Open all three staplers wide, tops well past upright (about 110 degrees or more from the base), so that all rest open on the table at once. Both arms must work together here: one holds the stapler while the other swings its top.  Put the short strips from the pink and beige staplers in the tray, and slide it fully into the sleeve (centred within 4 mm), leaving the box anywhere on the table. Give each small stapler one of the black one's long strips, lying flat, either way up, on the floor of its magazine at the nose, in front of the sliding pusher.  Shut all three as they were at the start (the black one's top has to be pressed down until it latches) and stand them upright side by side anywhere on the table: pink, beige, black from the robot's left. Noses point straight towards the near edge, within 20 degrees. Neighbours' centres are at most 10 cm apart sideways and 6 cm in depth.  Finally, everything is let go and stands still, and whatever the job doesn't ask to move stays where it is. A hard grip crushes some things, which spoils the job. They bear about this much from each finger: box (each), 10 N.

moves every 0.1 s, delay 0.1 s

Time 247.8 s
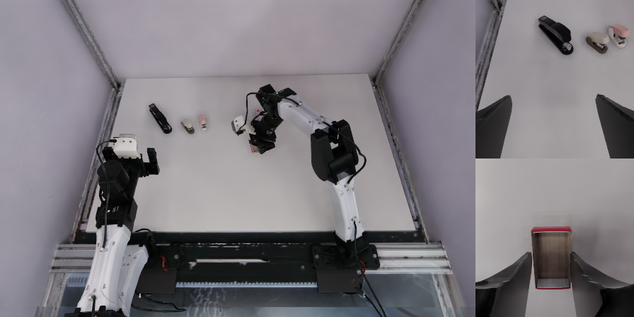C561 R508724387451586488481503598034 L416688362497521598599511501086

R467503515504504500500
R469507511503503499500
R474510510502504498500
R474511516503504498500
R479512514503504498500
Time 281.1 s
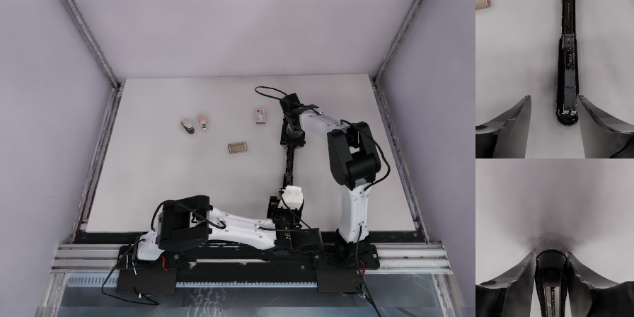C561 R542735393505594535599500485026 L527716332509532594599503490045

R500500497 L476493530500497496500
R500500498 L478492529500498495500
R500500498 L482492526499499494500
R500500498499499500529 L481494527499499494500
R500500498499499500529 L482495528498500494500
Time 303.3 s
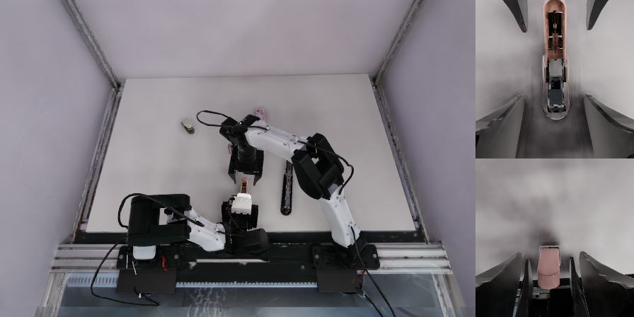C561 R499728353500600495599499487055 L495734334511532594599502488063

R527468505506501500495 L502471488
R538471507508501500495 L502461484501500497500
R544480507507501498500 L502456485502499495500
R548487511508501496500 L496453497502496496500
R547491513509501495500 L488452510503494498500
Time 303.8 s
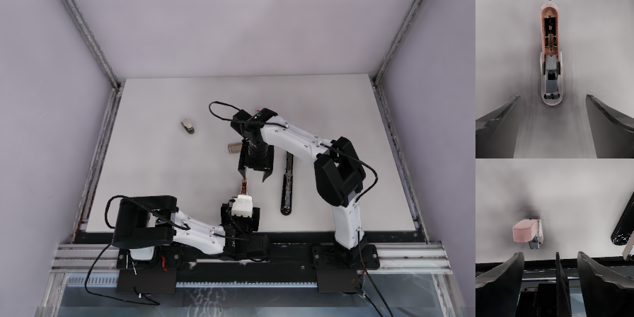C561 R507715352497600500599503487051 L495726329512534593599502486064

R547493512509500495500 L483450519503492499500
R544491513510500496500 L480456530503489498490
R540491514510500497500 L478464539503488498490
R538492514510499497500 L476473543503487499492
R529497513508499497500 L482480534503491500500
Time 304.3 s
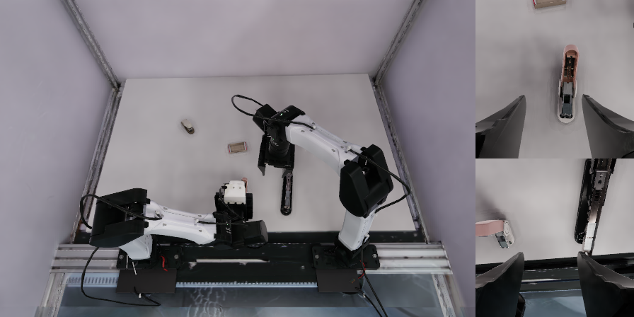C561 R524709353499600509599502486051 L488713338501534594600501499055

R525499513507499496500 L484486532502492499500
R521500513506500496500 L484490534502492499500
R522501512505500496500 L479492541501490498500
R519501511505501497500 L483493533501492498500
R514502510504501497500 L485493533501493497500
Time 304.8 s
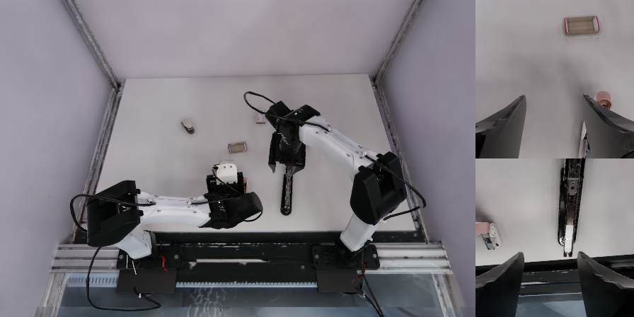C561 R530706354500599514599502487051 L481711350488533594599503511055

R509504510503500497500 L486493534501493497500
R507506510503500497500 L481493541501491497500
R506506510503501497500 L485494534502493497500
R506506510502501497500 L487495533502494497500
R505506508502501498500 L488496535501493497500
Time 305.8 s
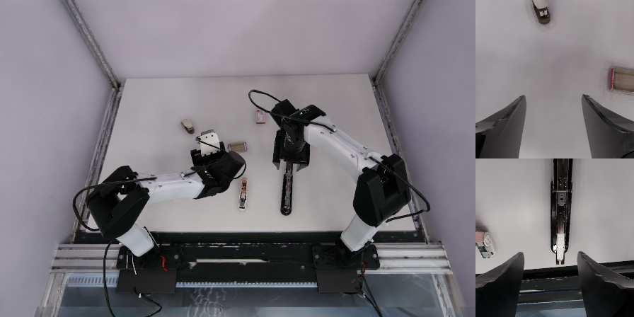C561 R533706356502598518599501487051 L465712373467535588594504534055

R500503499 L490491539503493496500
R500502499 L489492539503493497500
L490492540503493497500
L486492548503491497500
L488492540503492497500
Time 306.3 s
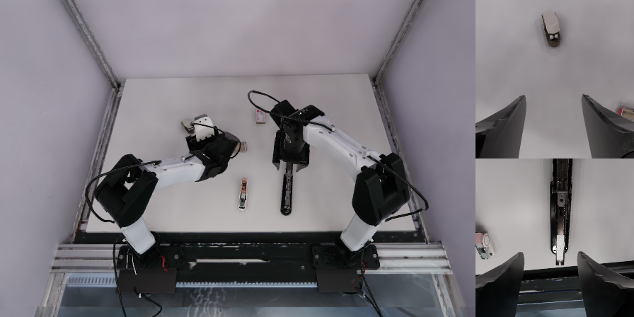C561 R533707356502598517599500487051 L459712386457536583589504545055

L488497538503493497500
L488502538503493497500
L485505542503492497500
L485511539503492498500
L490512531504494497500
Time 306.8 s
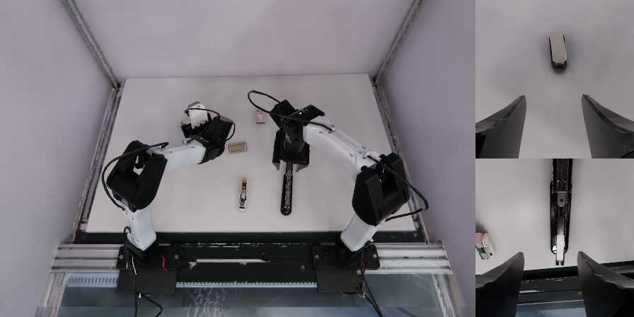C561 R533707356502598517599500487051 L451716400446537576582504557055

L496511525505496497500
L499508522505497497500
L499503521506498496500
L499500520507498496500
L499498519507498496500
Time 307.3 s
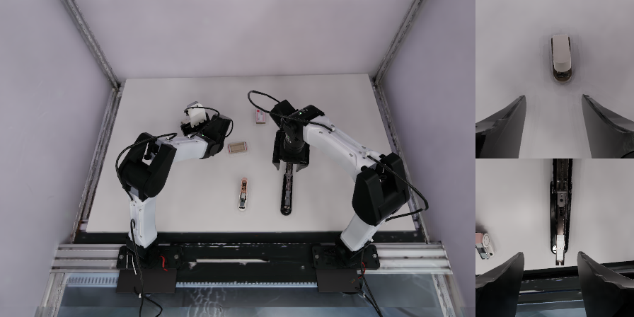C561 R533707356502598517599500487051 L449722404443538573580506559055

L500500518506498496500
L500501517505498497500
L499500517505498497500
L499499516506498497500
L500496515506498496500
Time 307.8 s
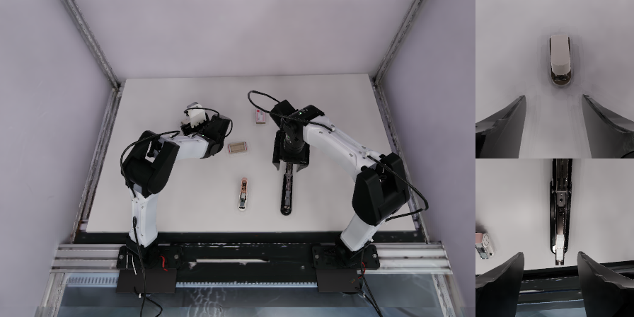C561 R533707356502598517599500487051 L448725406442538573580506560055

L501494514506499496500
L501492514506499496500
L501492513506499496500
L501492513506499497500
L501492513506499497500
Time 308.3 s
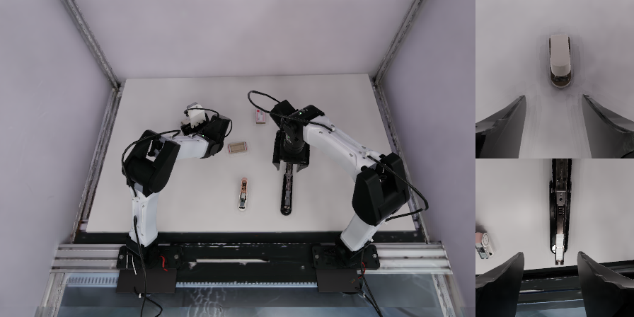C561 R533707356503599517599500487051 L448726406442537573579505560055

L501493512505499497500
L500496508503499498500
L501498503
hold
L501502499
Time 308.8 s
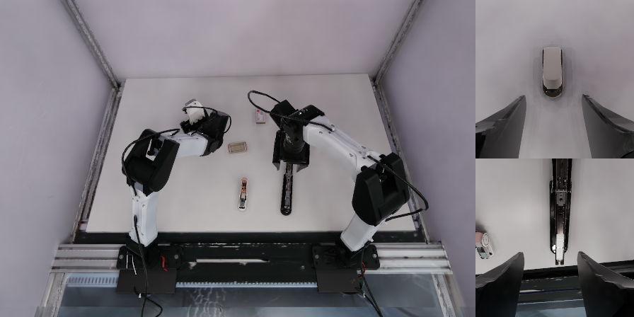C561 R533707356502599517599500487051 L448724410442536574579500562055

L500502499
L500502499
L501501499
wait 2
L497506502501500501500
L494511506
L491515509502500502500
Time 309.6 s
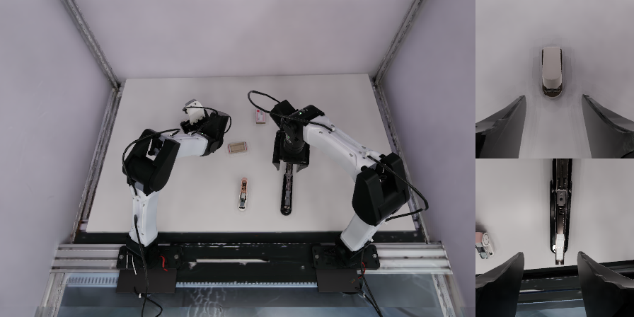C561 R533707356502599517599500487051 L448725410443535574579499562055

L489517510502500503500
L489514509502500502500
L491510506
L492508504501501502500
L492507503
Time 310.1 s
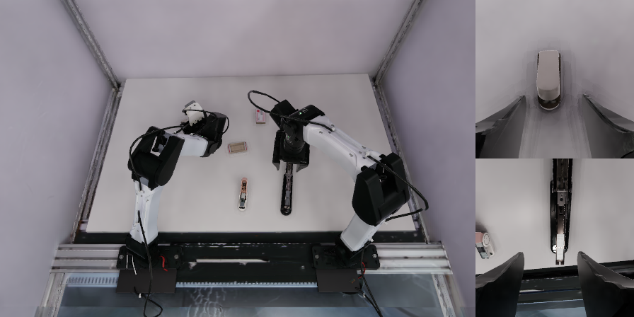C561 R533707356502599517599500487051 L446730414442533574579499562055

L492510502500500502500
L491512501500500503500
L491512501
L492508500
L493505499
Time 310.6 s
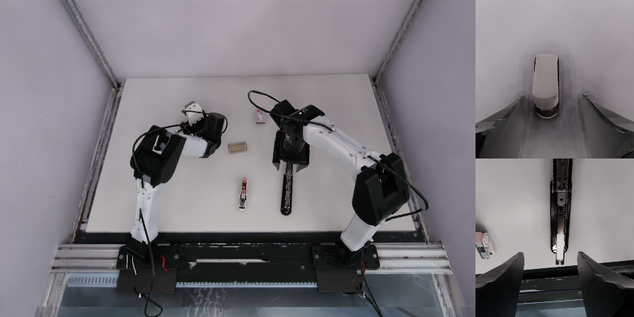C561 R533707356502599517599500487051 L445732416442531575579499562055

L494503497
L495504497
L495504496
L495504496
L495505495
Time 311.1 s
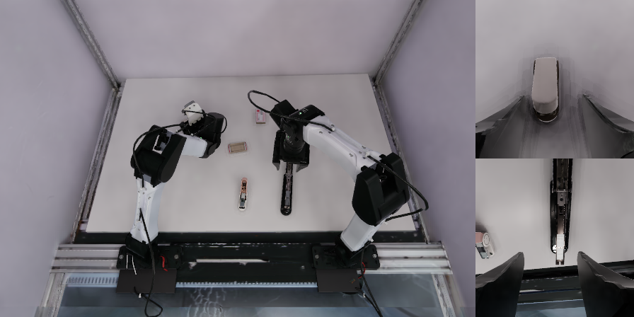C561 R533707356502599517599500487051 L444732416442530575579499562055

L496505496
L498502498
hold
hold
hold
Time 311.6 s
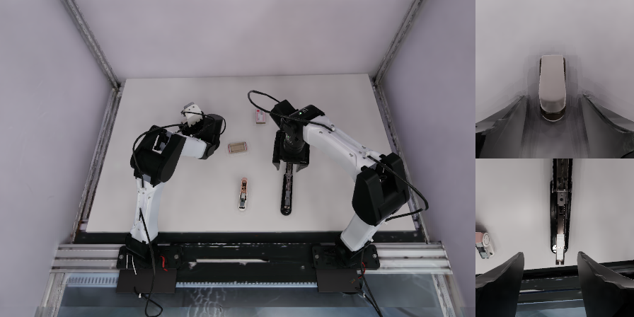C561 R533707356502599517599500487051 L443733416441531575579500562055

L500500500500500500460
L500500500500500500460
L500500500500500500460
L500500500500500500474
L500500500500500500474
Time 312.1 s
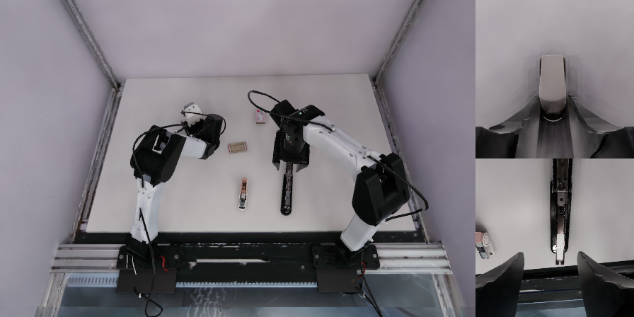C561 R533707356502599517599500487051 L443733416441531575579500562026

L500500499500500500474
L501491499
L501482499
L504467496500501500490
L507453493500502500490
L508448493
L512439493503503498490
L513439491503503498490
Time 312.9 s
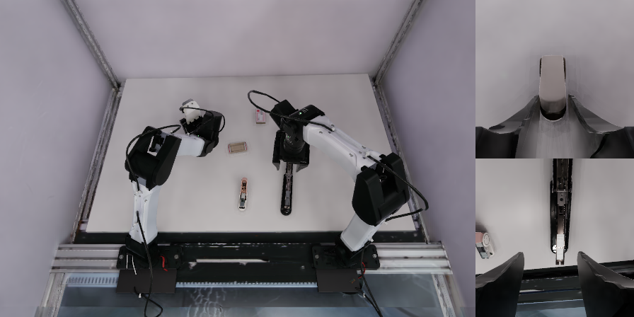C561 R533707356502599517599500487051 L442724414441531575579502562026

L517439488502504499490
L517448490502504499490
L522450485502505499490
L525451481503506499490
L530448475503508498490
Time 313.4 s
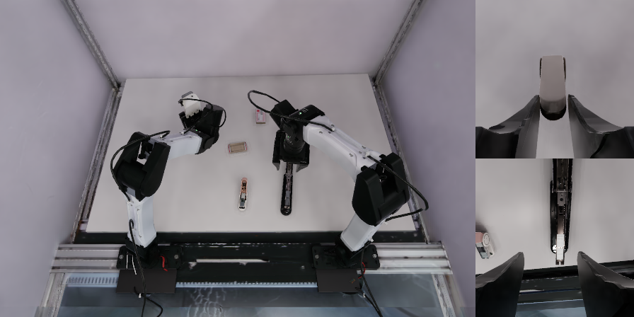C561 R533707356502599517599500487051 L446714410444532576581504558026

L525453480504506497490
L525463475504507498490
L525476470502507499490
L530484462501508499490
L526484467502507499490
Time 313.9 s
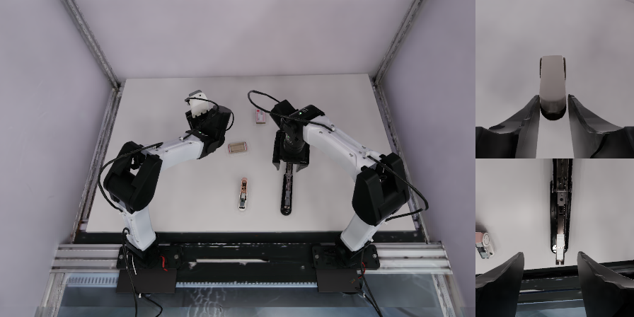C561 R533707356502599517599500487051 L456705402453532582587503549026

L525481468504506498490
L523481468504505498490
L526482463504506498490
L521483468504505498490
L522483467504505498490
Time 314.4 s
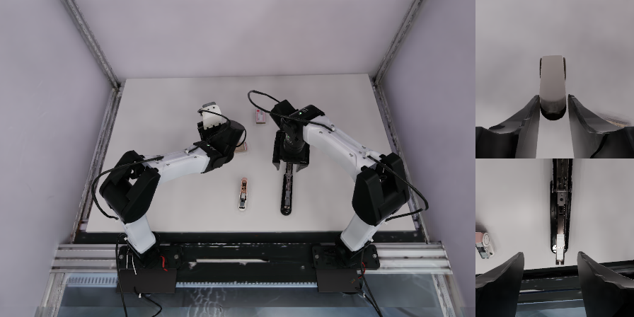C561 R533707356502599517599500487051 L468704390464534587593504537026

L520483468504504498490
L523484464504505498490
L519484468504504498490
L520484467504505498490
L519484467504504498490
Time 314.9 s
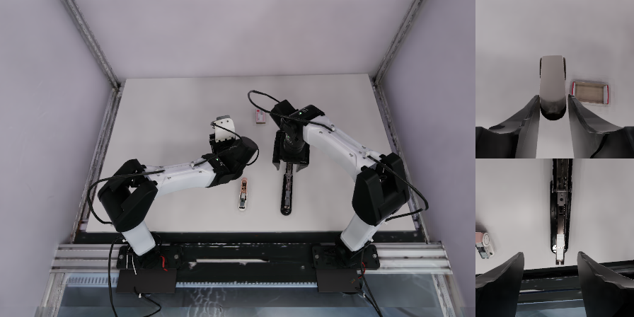C561 R533707356502599517599500487051 L480704378477534591597503524026

L522485463504505499490
L517485469504504499490
L518484469504504498490
L518483469505504498490
L522482465505505498490
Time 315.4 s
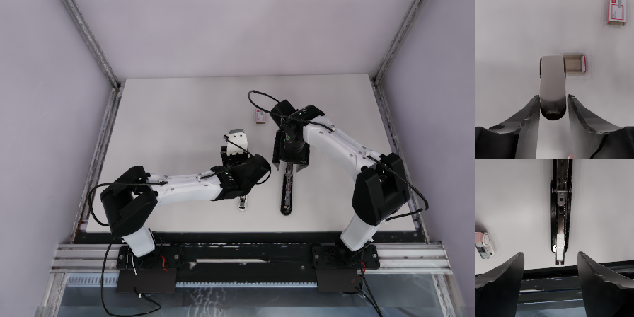C561 R533707356502599517599500487051 L489705367485535593599504514026

L519481470505504497490
L521481471505504497490
L522479472505504496490
L527479469505505496490
L524480473505504497490
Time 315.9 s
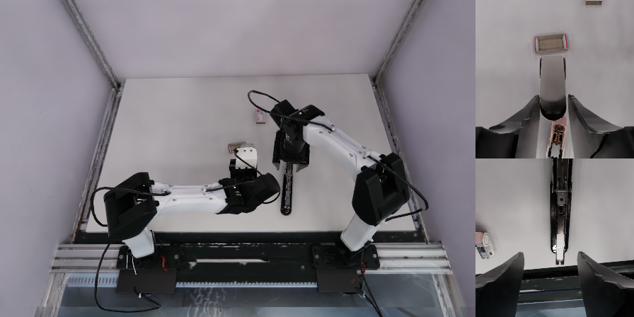C561 R533707356502599517599500487051 L497705355495535594600503504026

L524489473504504498490
L522499474504504499490
L526505471504505499490
L521501476504504499490
L519507481505503498490
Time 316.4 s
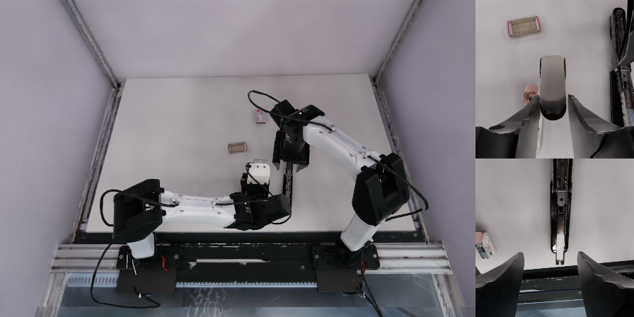C561 R533707356502599517599500487051 L508708343506535593600504492026

L517512486505501496490
L518521486505501496490
L513519489505500496490
R494502495499500500500 L511523488505501497490
R487503490498500500500 L509526490505500496490
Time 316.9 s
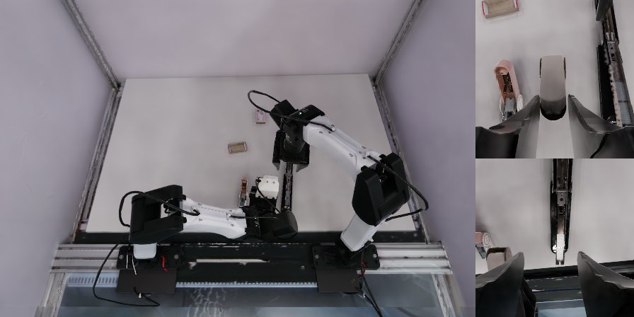C561 R533707356502599517599500487051 L513717338510535593599504488026

R484504487497500500500 L509526492505500496490
R475507478495500500500 L507527492505500496490
R468509472492500501500 L506522494505499496490
R470510473492501501500 L506512496505499495490
R470516472491502501500 L505508497505498495490
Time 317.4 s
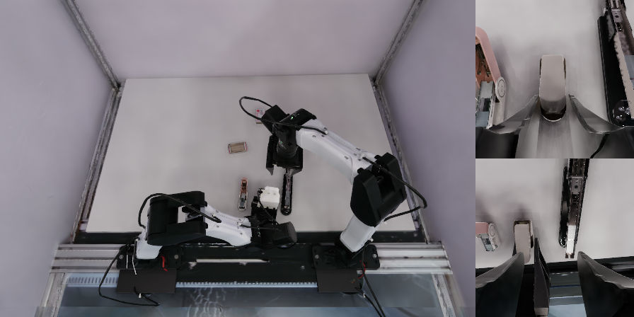C561 R526708351501599515599500489051 L514731336512535593599504486026

R471521472492503500500 L503505498505498496490
R474521475492503500500 L502503498505498497490
R481530478493503500500 L500501498504499498490
R489535484495503500500 L499501497503499499490
R495536488497503499500 L498500496
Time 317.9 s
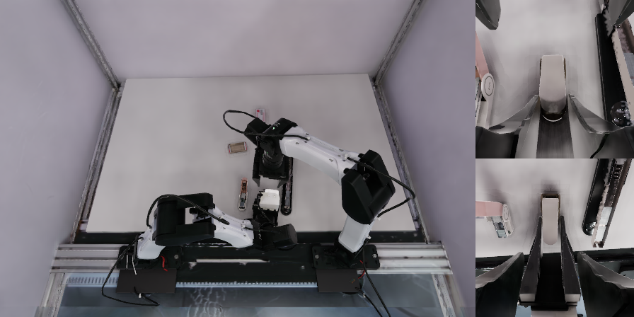C561 R517714343500600507599501489051 L516733336512532594599500487026

R496533489498502499500 L498500496
R494528489 L498500496
R495525489 L498500496
R497521490 L498500496
R498519490 L498500497
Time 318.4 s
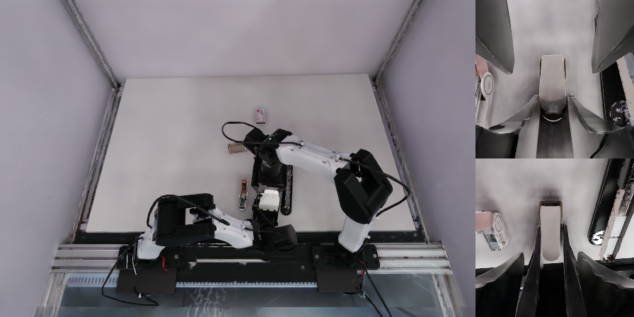C561 R516722341500600507599501488051 L516733336513531594599500487026

R498518490 L498500499
R499518489497501499500 L498500500
R499518488497501498500
R500519488497501498500
R501517488497501498500
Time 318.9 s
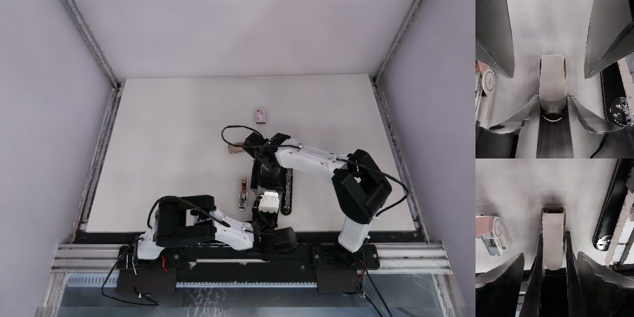C561 R515725340499600507599502487051 L515733335512530594599500487026

R501515489497501498500
R501512491
R501511491
R502511491498500498500
R502510490497500498500
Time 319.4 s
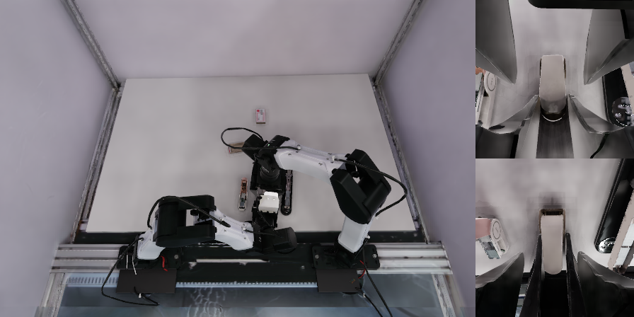C561 R515726340499600507599502487051 L515733335512530595599501487026

R502509491497500498500
R501506495
R500502498
hold
hold
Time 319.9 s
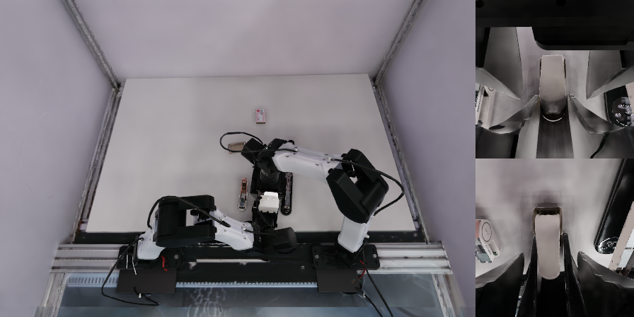C561 R516728338501600505599500487051 L515733335512530595599501487026

hold
R500499500501500500468
R500499500501500500468
R500499500500500500478
hold
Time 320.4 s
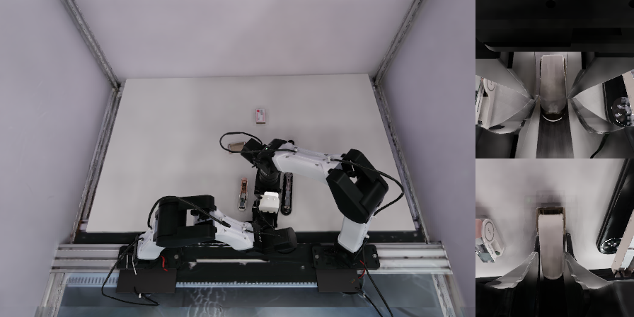C561 R515728338500600505599500487021 L515733335512530595599501487026

R502499500
R502499500
R502497503
R501495507
R501493510499500500500
R501491512
R501490515498499501500
R501489518
R501489521500499501500
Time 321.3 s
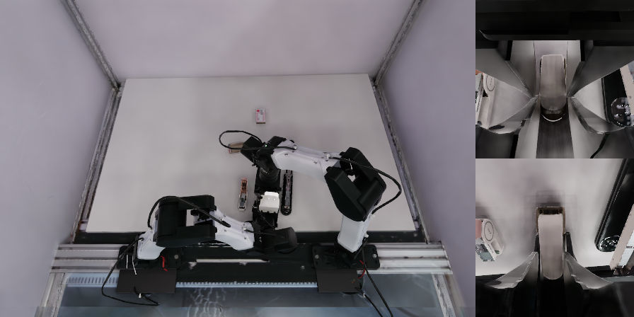C561 R515728338501600501599499487021 L515733335512530595599501487026

R501490522501499501500
R502491524501499501500
R502493526
R502494527502500501500
R502496528503500501500
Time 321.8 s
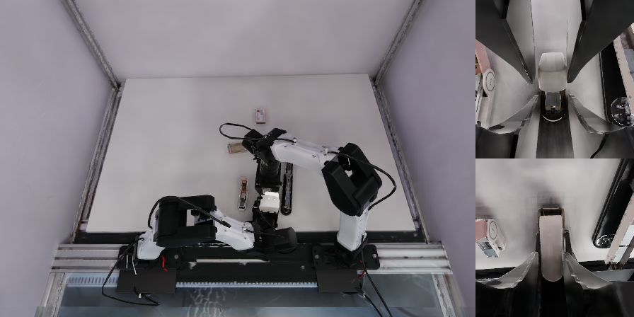C561 R516725341500600495599499487021 L515733335512530595599501487026

R502498528503500500500
R502500529504499500500
R502502530504500500500
R502504531504500501500
R502506528504500501500
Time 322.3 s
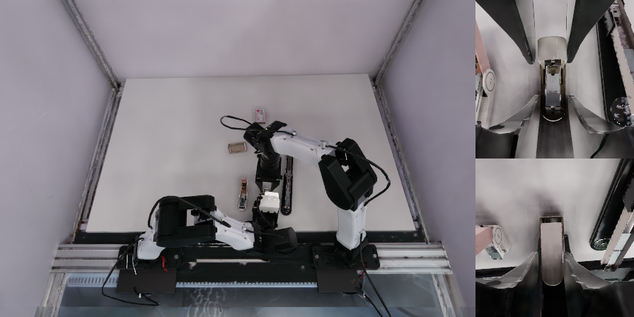C561 R516725345500600492599499487021 L515733335512530595599501487026

R502507526504499501500
R501506523504499500500
R501507522504499500500
R501509522504499500500
R501509521504499500500
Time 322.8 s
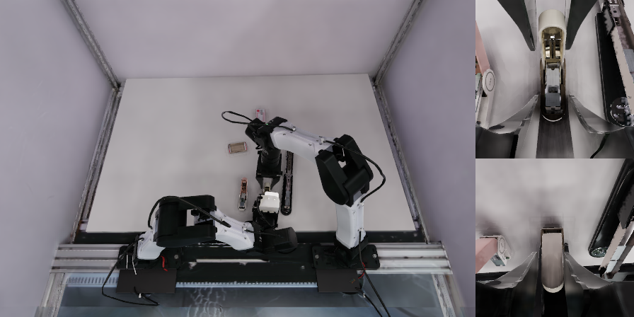C561 R517726349500600491599499487021 L516733335512530595599501487026

R501508519504500500500
R500506517504500500500
R500504514504500500500
R500503514504499500500
R500503513504499500500
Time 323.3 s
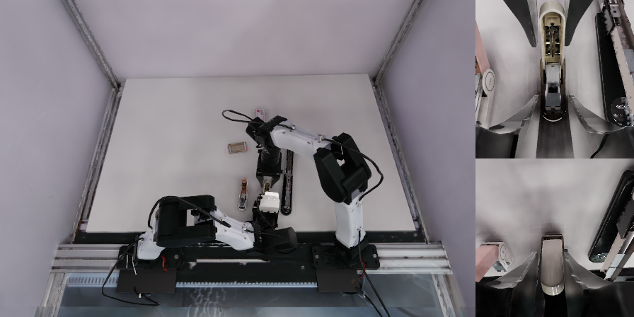C561 R517728350499600492599499487021 L516733335512530595599501487026

R500503513503500500500
R500502511503500500500
R499500508
R499498505
R499497504
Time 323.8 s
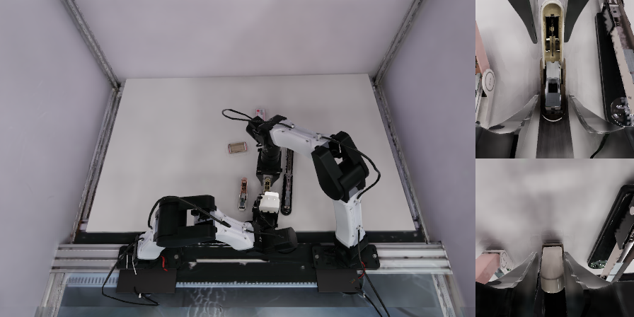C561 R517729353500600492599499487021 L516733335512530595599501487026

R499497504
R499497503
R499498503
R499498503
R499498503
R499498503
R499498503
R500498502
R500498502
R500499502
R500499501
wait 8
L500500500500500500539
L500500500500500500539
L500500500500500500537
R500498493497500501500 L502497501
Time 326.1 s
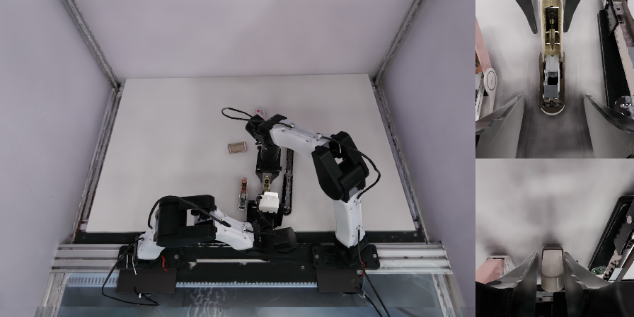C561 R517729356500600499599500487021 L515734335512531594599502487064

R501498489495500501500 L502497501
R501498489495500501500 L502497501
R501499489495500500500 L502498501
R501499489495500500500 L501490497
R501500490496500500500 L501483493
R501500492496500500500 L500469487
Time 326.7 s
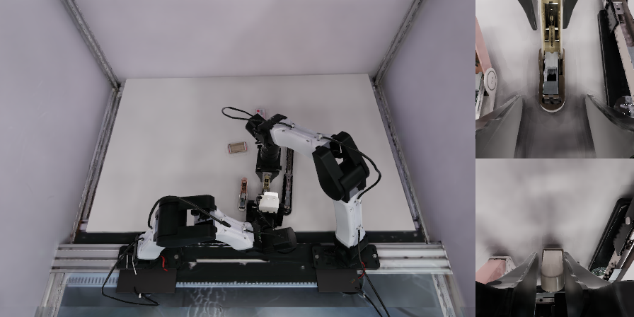C561 R517729356500600498599500487021 L514734334511531594599503487064

R500501494 L501457483
R501501495 L503457488501499496500
R501502497 L500452495502499495500
R501502499 L495452502502500497500
R501502499 L494450504503500498500
